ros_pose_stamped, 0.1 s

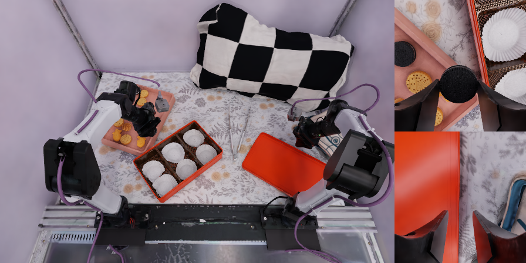R 290 -388 73, 28 42 -86, 84 -54 2, 34. L 323 214 119, 22 -48 -85, -90 -43 1, 45. Camera -123 11 857, 51 2 -86, 1 -100 -2
right_pose: {position: {x: 0.2905, y: -0.3880, z: 0.0731}, orientation: {x: -0.847, y: -0.464, z: -0.232, w: 0.118}}
right_gripper: {position: 0.0342}
left_pose: {position: {x: 0.3229, y: 0.2145, z: 0.1190}, orientation: {x: 0.813, y: -0.512, z: 0.231, w: 0.152}}
left_gripper: {position: 0.0450}

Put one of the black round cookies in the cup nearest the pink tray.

right_pose: {position: {x: 0.2904, y: -0.3878, z: 0.0731}, orientation: {x: -0.847, y: -0.464, z: -0.232, w: 0.118}}
right_gripper: {position: 0.0336}
left_pose: {position: {x: 0.2926, y: 0.2127, z: 0.1134}, orientation: {x: 0.834, y: -0.483, z: 0.227, w: 0.139}}
left_gripper: {position: 0.0383}
